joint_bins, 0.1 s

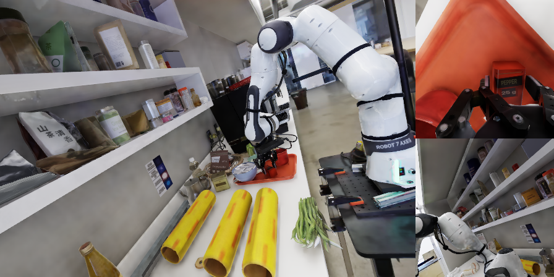R joints -24 30 -6 -132 8 161 17, 437 -267 36, 0 0 -100, 81 59 0, 61. Camera 239 763 543, 41 -89 -20, -87 -32 -37

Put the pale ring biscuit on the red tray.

130 120 126 125 126 123 129 173
